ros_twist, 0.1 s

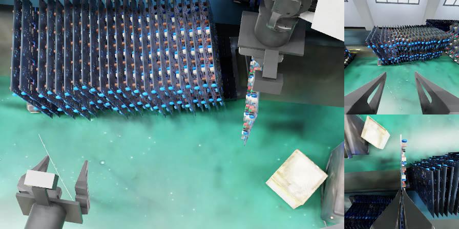R 482 -178 219, -7 1 -100, 40 92 -2, 2. L 396 200 160, 86 -37 -35, -39 -92 1, 68. Camera 168 64 984, 32 -8 -95, -24 -97 0

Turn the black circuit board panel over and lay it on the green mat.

right_twist: {linear: {x: -0.150, y: 0.052, z: 0.036}, angular: {x: 0.19, y: 0.11, z: -0.60}}
right_gripper: {position: 0.000}
left_twist: {linear: {x: -0.080, y: -0.083, z: 0.051}, angular: {x: -0.02, y: -0.08, z: -0.64}}
left_gripper: {position: 0.060}
